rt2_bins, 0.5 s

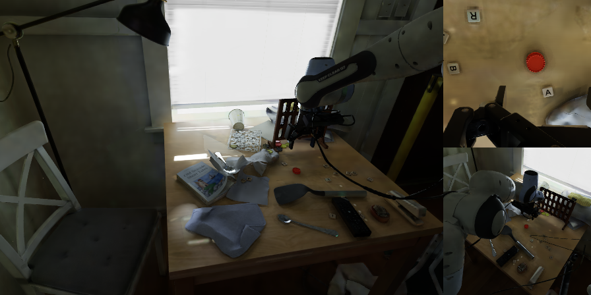R 651 -247 117, 0 0 -100, 56 83 0, 88. Camera 282 607 646, 58 -62 -53, -72 -70 3

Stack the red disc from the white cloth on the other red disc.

1 128 128 128 128 128 128 1
